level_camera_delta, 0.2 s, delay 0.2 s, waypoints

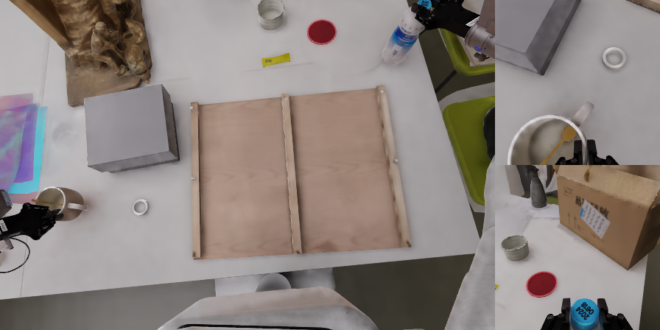R 346 626 536, -47 37 80, 86 0 51, 29. L -551 735 76, 51 79 35, 55 1 -83, 6. Camera 851, -9 96 25, 100 9 0

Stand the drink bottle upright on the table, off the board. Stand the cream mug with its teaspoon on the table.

R500526501499500500520 L499541496499500499520
